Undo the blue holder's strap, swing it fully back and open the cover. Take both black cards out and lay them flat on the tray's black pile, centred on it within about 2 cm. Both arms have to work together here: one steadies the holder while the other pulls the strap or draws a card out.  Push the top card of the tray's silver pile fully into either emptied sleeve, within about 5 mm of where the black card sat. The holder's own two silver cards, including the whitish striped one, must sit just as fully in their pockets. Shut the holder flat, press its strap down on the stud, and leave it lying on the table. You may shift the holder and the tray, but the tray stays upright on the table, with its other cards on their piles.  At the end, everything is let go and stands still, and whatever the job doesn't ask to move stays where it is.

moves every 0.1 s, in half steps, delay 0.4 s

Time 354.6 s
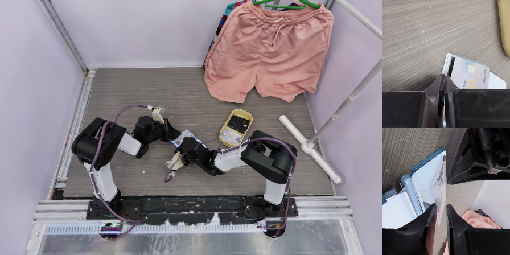C561 R489730364445557560463418544014 L483734378569539561570442458000

R540500476487500479500 L494524484489500505500
R536520478488500478500 L494522484489502505500
R536544478484500473500 L494522484491500503500
R535558480483500472500 L494522484491500503500
R535558480483500472500 L493522486491500503500
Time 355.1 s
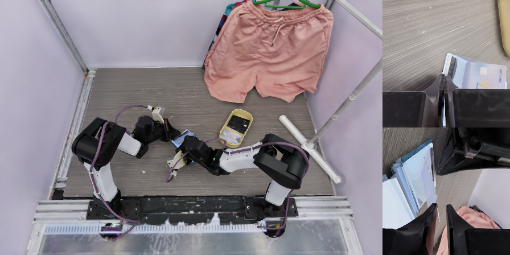C561 R490722363443555561466416542014 L483734378569539561570442458000

R532554481484500473500 L493522486491500503500
R532554481484500473500 L493522486491500503500
R529550481485500476500 L493522486489500505500
R525544483487500479500 L493522486491500503500
R521538487489500483500 L493522486489500505500
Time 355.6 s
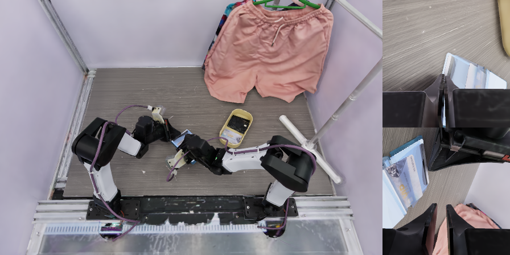C561 R491720362442554561466416542014 L483734378569539561570442458000

R517530489491500484500 L493522486491500503500
R513524492493500488500 L493522486491500503500
R509518494496500492500 L493522486491500503500
R502510497 L493522486492500504500
R500506500 L493522486491500503500
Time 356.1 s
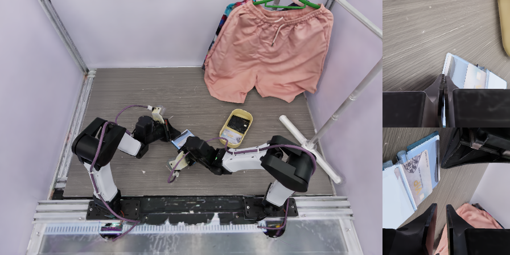C561 R493723361446560559460420545014 L483734378569539561570442458000

L493522486491500503500
L493522486489500505500
L493522486489500505500
L493522486491500503500
L493522486491500503500
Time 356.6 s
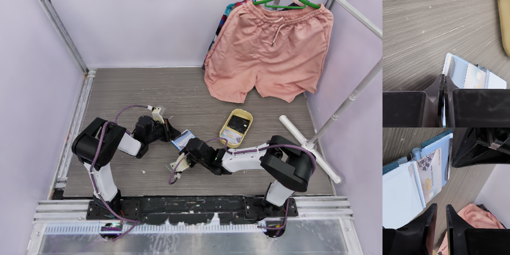C561 R495726360449564557457423547014 L483734378569539561570442458000

L493522486492500504500
L493522486491500503500
L493522486491500503500
L493522486491500503500
L493522486489500505500
L493522486491500503500
L493522486491500503500
L493522486491500503500
L493522486492500504500
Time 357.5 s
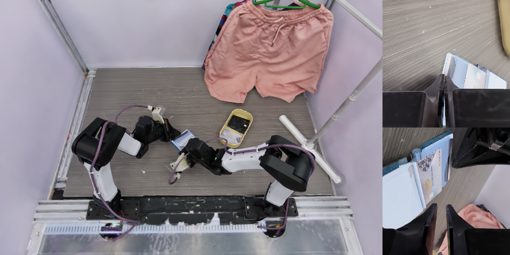C561 R495726360449564557457423547014 L483734378569539561570442458000

R507512490504500505494 L493522486491500503500
R513520480511498509494 L493522486491500503500
R516522479511498509500 L493522486491500503500
R522528478512498508493 L493522486489500505500
R513514487514500512493 L493522486491500503500
R511508491514500512500 L493522486491500503500
R510510492512500508500 L493522486491500503500
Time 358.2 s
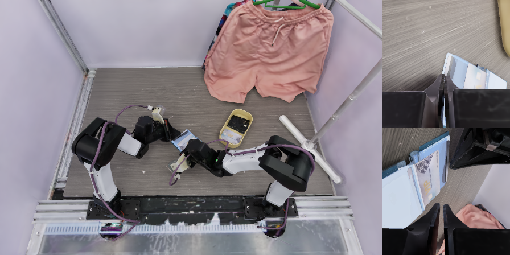C561 R496728358446561558459421545007 L483734378569539561570442458000

R507508497509500504500 L493522486491500503500
R506508499508500503500 L493522486491500503500
R508512498506500499500 L493522486492500504500
R509518497 L493522486491500503500
R512518496503500495500 L493522486489500505500
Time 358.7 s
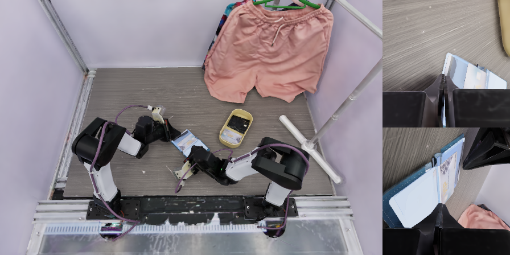C561 R497731356442555560463417541000 L483734378569539561570442458000

R512516496503500495500 L493522486491500503500
R513510494503500495500 L493522486491500503500
R513506494503500495500 L493522486491500503500
R513508494503500495500 L493522486489500505500
R515508496503500495500 L493522486491500503500
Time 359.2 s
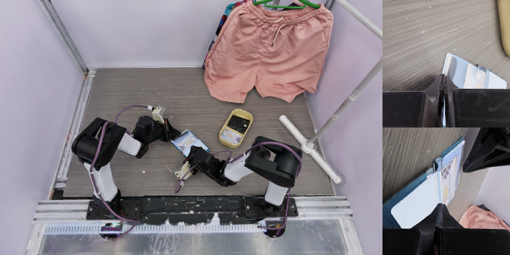C561 R496733356441553561465415540000 L483734378569539561570442458000

R512508496503500495500 L493522486491500503500
R508504498 L493522486491500503500
L493522486489500505500
L493522486491500503500
L493522486491500503500
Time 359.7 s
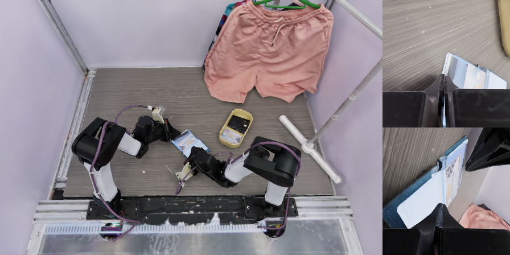C561 R497734356442553561465415540000 L483734378569539561570442458000

L493522486491500503500
L493522486491500503500
L493522486492500504500
R497504501 L493522486489500505500
R493506503 L493522486489500505500
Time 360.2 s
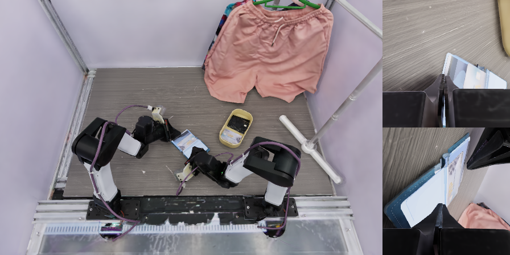C561 R498734356442553562464415538000 L483734378569539561570442458000

R489506505 L493522486491500503500
R486504507 L493522486491500503500
R479496513 L493522486489500505500
R475490517 L493522486489500505500
R472490520 L493522486491500503500
R471490522 L493522486489500505500
R470490521 L493522486491500503500
R470490523 L493522486491500503500
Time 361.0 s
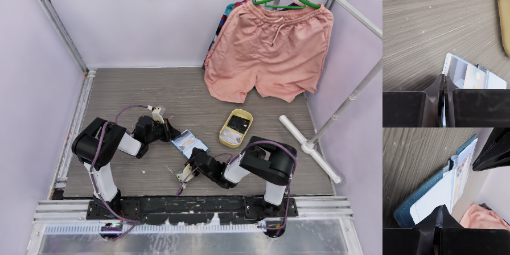C561 R497737356443554562462416539000 L483734378569539561570442458000

R470492523 L493522486491500503500
R472492524 L493522486491500503500
R473494523 L493522486489500505500
R473494523 L493522486491500503500
R478496519 L493522486491500503500
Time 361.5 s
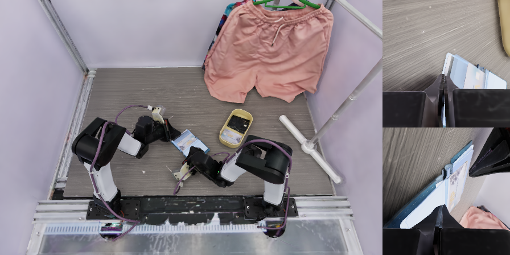C561 R495736357443553562463415538000 L483734378569539561570442458000

R483496515 L493522486491500503500
R486498510 L493522486489500505500
R487498508 L493522486491500503500
R489498509 L493522486491500503500
R487498508 L493522486489500505500
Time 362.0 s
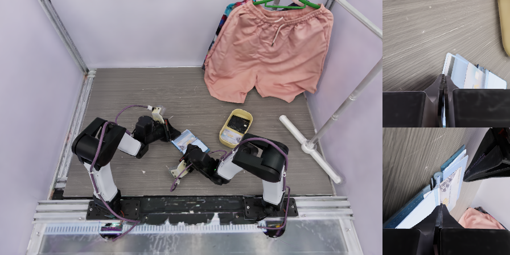C561 R492736360443552563464415537000 L483734378569539561570442458000

R490498508 L493522486491500503500
R492498504 L493522486491500503500
R496500502 L493522486489500505500
L493522486489500505500
L493522486491500503500
L493522486491500503500
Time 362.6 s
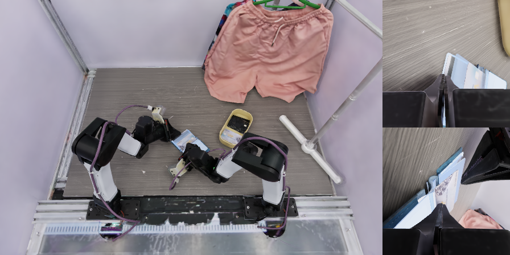C561 R491736361442553562464415538000 L483734378569539561570442458000

L493522486489500505500
R501478498 L493522486491500503500
R502458497 L493522486491500503500
R517458482 L493522486491500503500
R531460468 L493522486491500503500
R536472464 L495502489491498503500
R544496459 L496484492491496503500
R534512467 L496472488491496503500
